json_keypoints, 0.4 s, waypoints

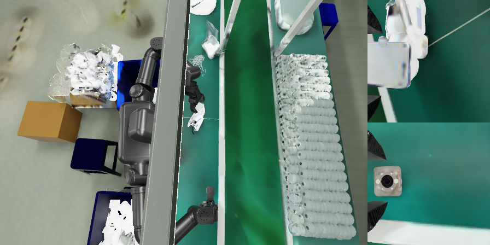R 365 -432 455, 0 -1 -100, 100 -8 0, 61. L 364 227 532, 33 -21 -92, 54 84 0, 88. Camera 221 -245 1792, 2 28 -96, 100 -6 0
{"right": {"points": [365.3, -431.1, 575.1, 324.4, -428.3, 455.2, 405.4, -435.2, 455.0]}, "left": {"points": [324.4, 252.4, 642.1, 393.4, 272.1, 531.7, 334.7, 181.1, 531.9]}}

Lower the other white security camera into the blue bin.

{"right": {"points": [365.5, -431.2, 575.1, 324.2, -428.3, 455.2, 406.3, -435.3, 455.1]}, "left": {"points": [325.6, 250.1, 634.1, 392.9, 268.1, 523.4, 336.7, 180.6, 523.8]}}
